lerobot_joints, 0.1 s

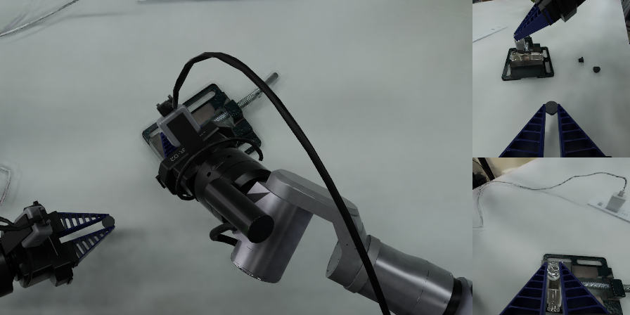R joints -45 -18 51 -90 -13 47 -58, 481 106 106, 64 53 -56, 63 -77 -1, 18. L joints -30 70 -71 -77 9 -45 48, 354 208 68, 39 -84 -37, -90 -44 5, 18. Camera 189 20 1012, 26 -1 -96, -5 -100 0
{"right_j1.pos": -44.9, "right_j2.pos": -17.8, "right_j3.pos": 50.7, "right_j4.pos": -89.7, "right_j5.pos": -12.6, "right_j6.pos": 47.3, "right_j7.pos": -58.3, "right_grip.pos": 18, "left_j1.pos": -30.5, "left_j2.pos": 70.3, "left_j3.pos": -70.8, "left_j4.pos": -76.8, "left_j5.pos": 8.6, "left_j6.pos": -44.7, "left_j7.pos": 48.2, "left_grip.pos": 18}

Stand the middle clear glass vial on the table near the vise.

{"right_j1.pos": -42.8, "right_j2.pos": -19.3, "right_j3.pos": 50.8, "right_j4.pos": -93.8, "right_j5.pos": -11.7, "right_j6.pos": 49.0, "right_j7.pos": -57.8, "right_grip.pos": 0, "left_j1.pos": -30.5, "left_j2.pos": 70.3, "left_j3.pos": -70.8, "left_j4.pos": -76.8, "left_j5.pos": 8.6, "left_j6.pos": -44.7, "left_j7.pos": 48.2, "left_grip.pos": 11}
